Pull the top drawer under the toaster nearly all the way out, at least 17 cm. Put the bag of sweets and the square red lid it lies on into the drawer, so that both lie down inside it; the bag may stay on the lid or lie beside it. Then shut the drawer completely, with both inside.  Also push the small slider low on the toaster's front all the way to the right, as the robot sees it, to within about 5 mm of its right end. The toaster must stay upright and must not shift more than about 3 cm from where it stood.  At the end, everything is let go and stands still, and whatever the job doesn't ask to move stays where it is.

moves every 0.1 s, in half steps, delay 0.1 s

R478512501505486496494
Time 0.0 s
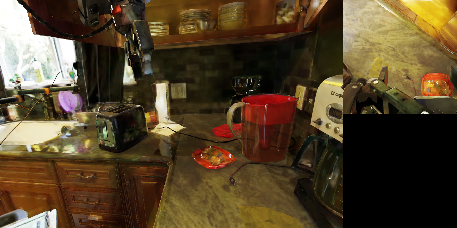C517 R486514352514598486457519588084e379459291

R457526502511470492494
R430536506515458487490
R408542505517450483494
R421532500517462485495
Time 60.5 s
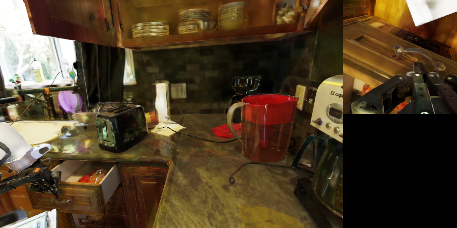C517 R378627394531593518407534486000e335494297

R520496634557518486500
R524494628560518491500
R526492624562518494500
R531490621562518497500
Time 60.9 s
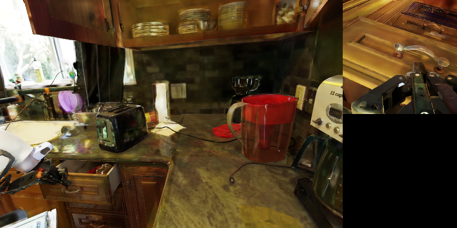C517 R380628408538585535408540504000e328508299

R531488614556516496500
R529486605548514495500e479598542
R523484587535508494500
R518482576526506496500
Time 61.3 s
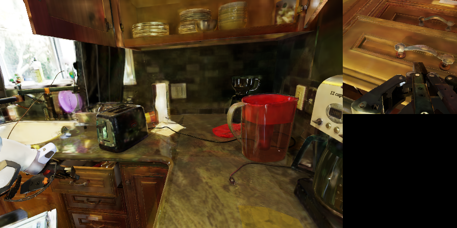C517 R384629420542576549409537520000e325519304

R512482568521502495500
R508480559516500495500
R504478554515500497500
R503476552513500498500
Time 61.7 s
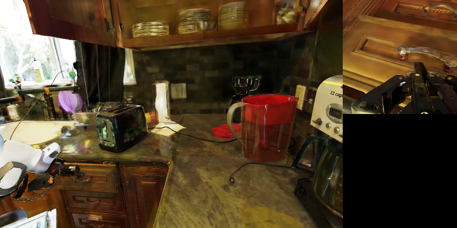C517 R386630426544574552410537523000e324525307

R503474552513500498500
R503474552513500498500
R503474555513498498500
R503474555512498496500
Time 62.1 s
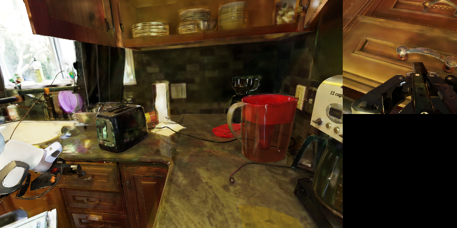C517 R386630428544573552410536524000e324526309

R502474550512498496500
R502474543510498497500
R501474539509498496500
R500474534509496496500
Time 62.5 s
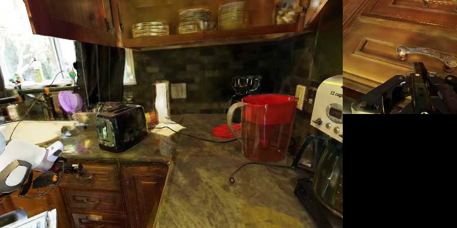C517 R386630430544573552410536525000e324527311

R500474534509496496500
R499474533510498497500
R499474533509498496500
R500476527508498497500
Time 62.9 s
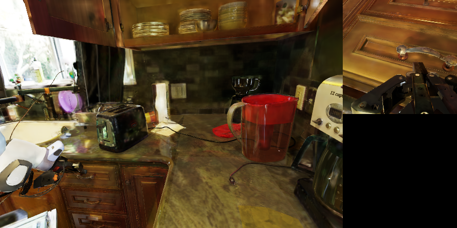C517 R386629432544572553410536525000e324527311

R500482517506498498500
R501486514e499508498
R501486514e499508498
R501486514
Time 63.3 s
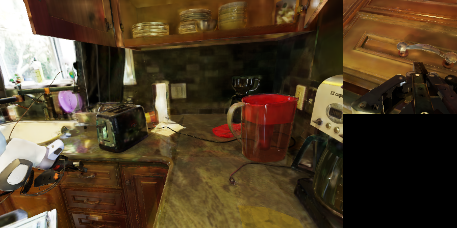C517 R386628433544571554410536525000e324527311

R501486514
R501486514
R501486514
R501486514
R501486514
R501486514
R501486514
R497482485
R493476456
R492468427
R493464399502500496500
R494474396
R507458384495506496500
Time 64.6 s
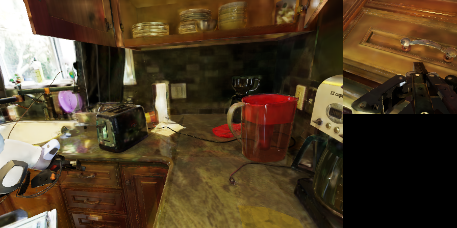C517 R386624429545568558411538526000e324526306

R523440375493512493500
R535410385490516490500
R544392394489520488500
R549382425488524487500
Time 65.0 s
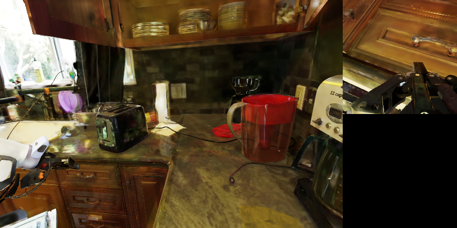C517 R386613421550565557414542528000e325522291

R555380457491526484500
R563392499491528481500
R568404529491530477500
R565442535490528480500
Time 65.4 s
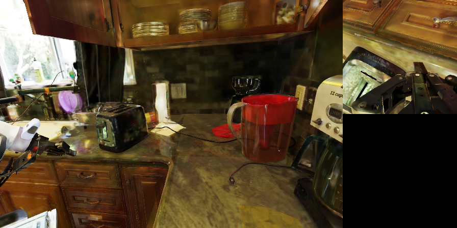C517 R389594420558563552419549533000e328522279

R554474530491526484500e479532560
R547502518491522487500e484520556
R540514503491520491500
R534518493491518494500
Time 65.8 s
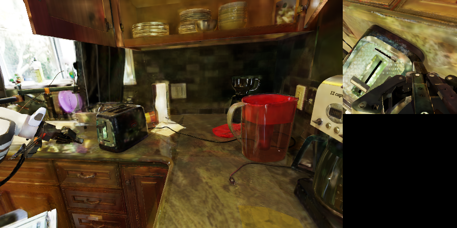C517 R394585430567557547426556538000e325527287

R529516486490518497500
R527516483490516497500e499490518
R526514481492516499500e499484518
R528516480492516499500
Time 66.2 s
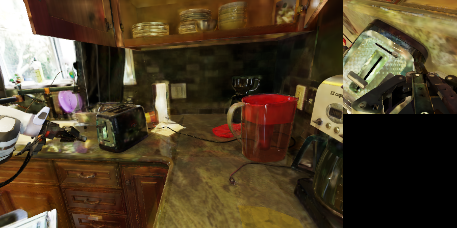C517 R395585433570555545429558540000e324529292

R525516477491516501500
R523518471491516501500
R523518466492514503500
R520518463492514503500e503480498
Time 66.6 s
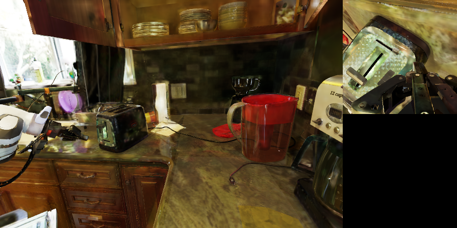C517 R396585436572554543431560540000e324528295

R521518460492512503500e502480496
R521520460492512503500
R519520461492512503500
R517518465492510503500
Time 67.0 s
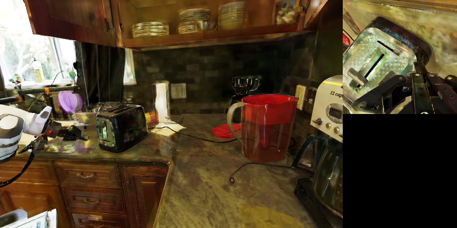C517 R397585435573554542432560541000e324528295

R512514472495506504500
R505510479495504504500
R499508486
R496506491
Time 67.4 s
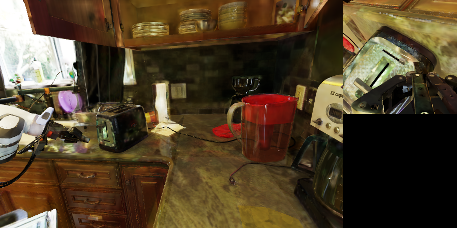C517 R399587432574556537433561543000e324527295

R495502496
R496500498
hold
hold
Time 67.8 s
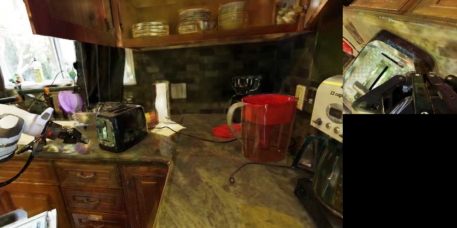C517 R398587431573557537432560542000e324525295

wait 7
R515506517
R527512530
R539520543
R545524559
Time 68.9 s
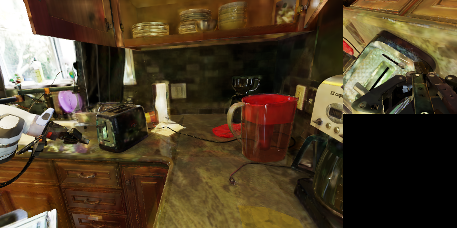C517 R400588431574557536433560542000e324526296

R543524565e499496587
R539524568e502494588
R529516560501494502500
R520512552501494502500
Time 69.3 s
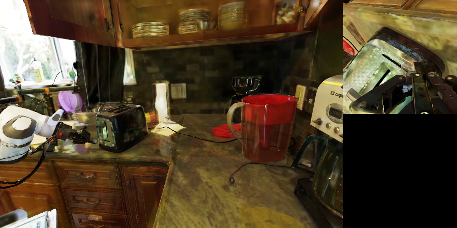C517 R407591436575556535434561544000e323526304

R508508539500494503500
R500506530500494503500
R497504527500494503500
R499504526500494503500
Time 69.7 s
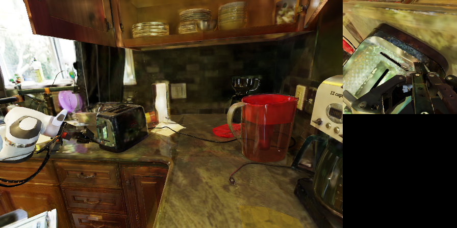C517 R409591439575556536434561544000e324527308

R510504520500494503500
R518504514500494503500
R529504509500494503500
R537502503
R548502495
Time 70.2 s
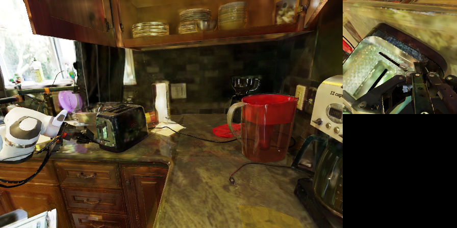C517 R409592439575556537433561543000e324526309

R556500489
R559500487
R559500487
R552500490
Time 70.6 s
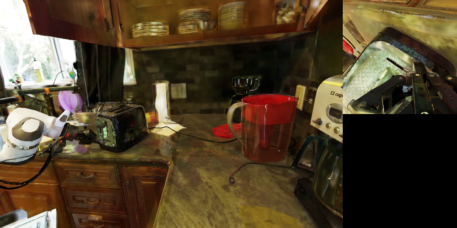C517 R413592437574556537433561542000e324524309

R500500500500500500500
R500500500
R495500504
R497500502
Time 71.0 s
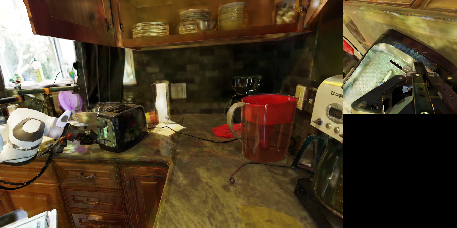C517 R414592436574556537433561542000e324523310

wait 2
R503502500
R508504501500500503500
R515504497
R523504494
R527504490
R532504487
R527504490
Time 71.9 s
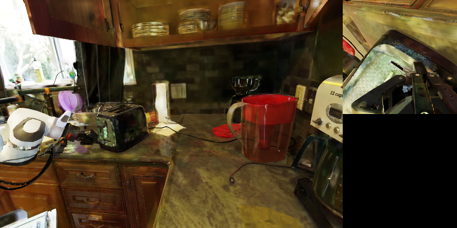C517 R415592436575556536434561543000e324523310

R527504490
R527504490
R526504488
R528504487
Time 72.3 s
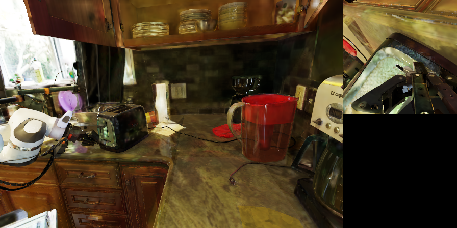C517 R417592435575555536434562543000e324523310

R528504487
R526504488
R523504491
R518504494
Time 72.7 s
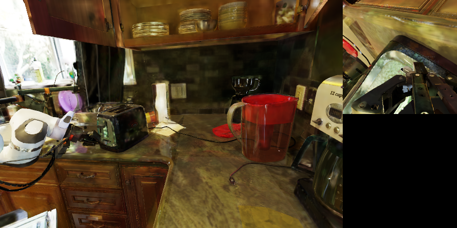C517 R419592433575555536434562543000e324522310

R515504497
R513504498
R513504498
R513504498
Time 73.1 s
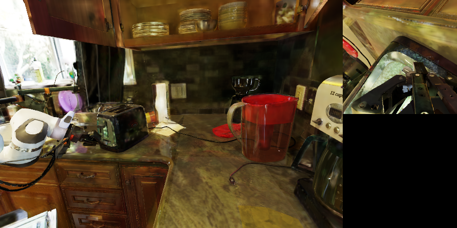C517 R420592433575556536434562543000e325521311

R513502498
R510502497
R510502497
R510500497
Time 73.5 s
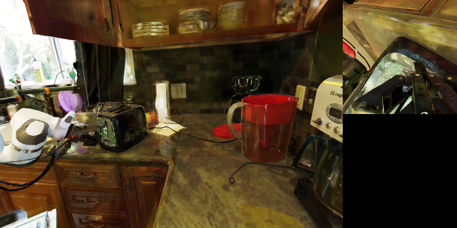C517 R420592433573557537432560542000e325520311

R510500497
R510500497
R510500497
R510500497
R509500499
R509498499
R509498499
R509498499
R492496489
R475494479
R447490464
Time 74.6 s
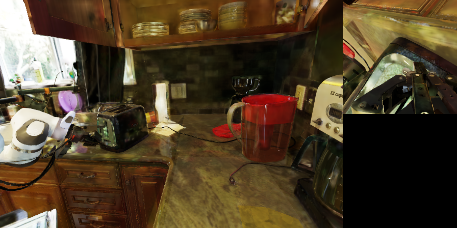C517 R420593433573557538432560542000e325519311

R422484450500500497500
R420482454
R410474461508486497522
R410470469512476496522
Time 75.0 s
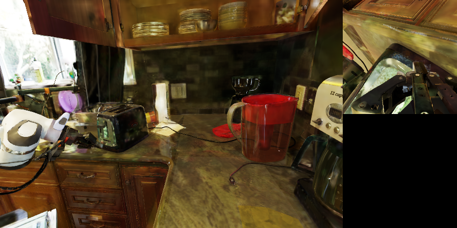C517 R414593428572558538431560540001e325519304

R407470471515466497540
R401472473516460498532
R420484474510468500523
R421492473507470500535
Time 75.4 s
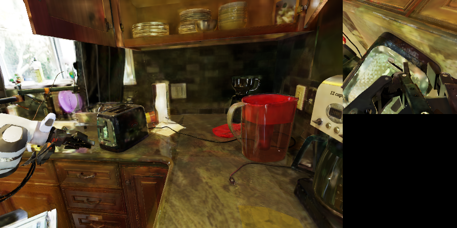C517 R404589426567553551427560534033e325519292

R424494476506470501527
R423496479505470504518
R435500478502478503510
R438502476501480504522
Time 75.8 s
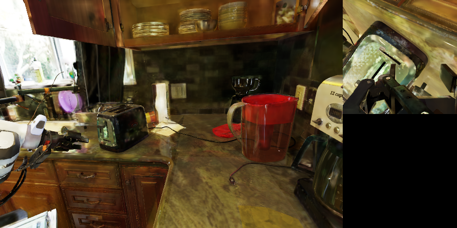C517 R398588425561550562424560527063e327517286

R439502477501482504521
R440502479501482504518
R443502480501482504510
R443502480501482504500
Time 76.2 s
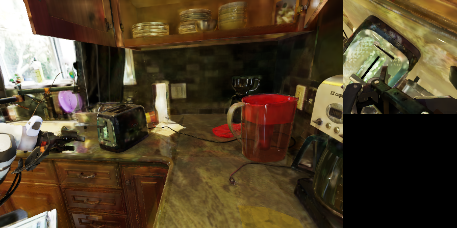C517 R394587424557549566423559523084e328514284

R445502478501484504500
R445504478501484504500
R449504478500486503500
R455506478500488503500
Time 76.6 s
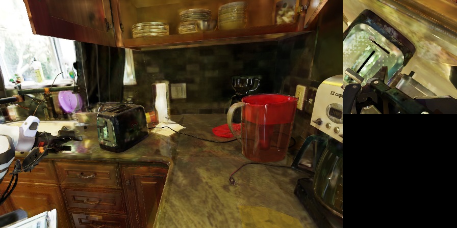C517 R391586424553548570422559519084e329513284

R460506479500492503500
R463506480498492504500
R464506481498494504500
R464506481498494504500
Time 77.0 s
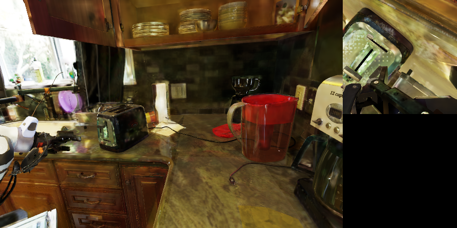C517 R390586424552548571421559518084e329512283

R468506484498494504500
R479506485
R491504491
R500502497
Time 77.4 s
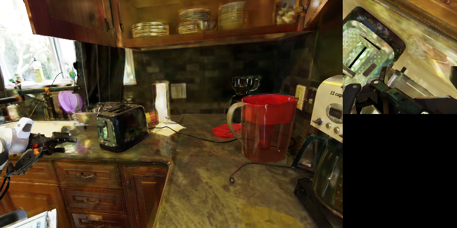C517 R386587422549549572420558515084e330511280

R504502502
R504502505
R504500505
R504500505
R504500505e496510501
R502500503e496510501
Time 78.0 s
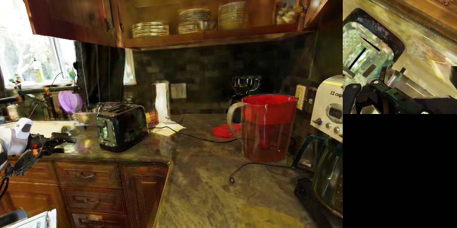C517 R386587421549549572420558515084e331510279

R501502504
R496504505
R496504505
R498502504
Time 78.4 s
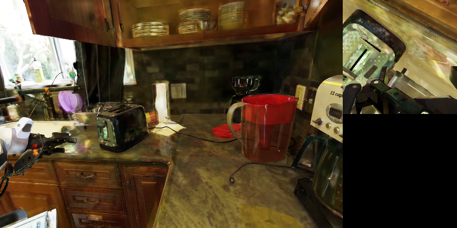C517 R386587421549550572419557515084e331510279

R500500503
hold
R502498503
hold
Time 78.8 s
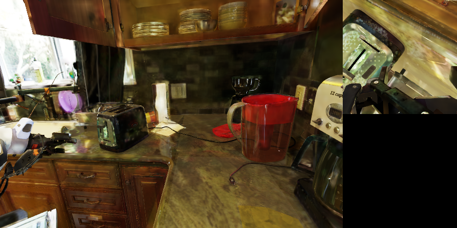C517 R386587421549550572420558515084e330511280

hold
hold
hold
hold
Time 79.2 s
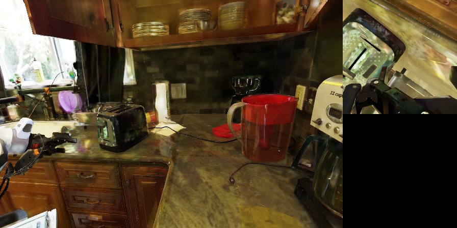C517 R386587422549549572420558515084e330511280

hold
hold
hold
hold
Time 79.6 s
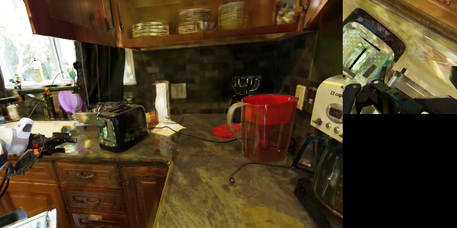C517 R386587422549549572420558515084e330512280

hold
hold
hold
hold
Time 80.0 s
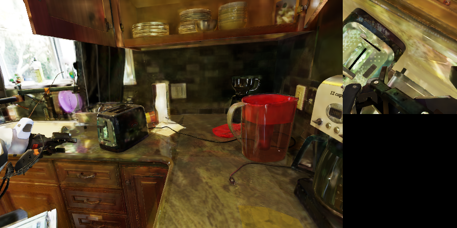C517 R386587422549549572420558515084e330512280

hold
hold
hold
hold
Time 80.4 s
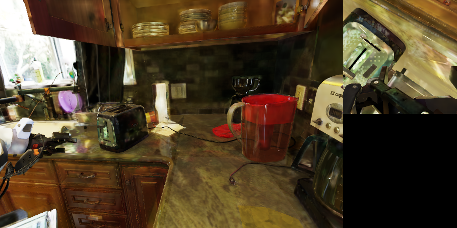C517 R386587422549549572420558515084e330512280

done
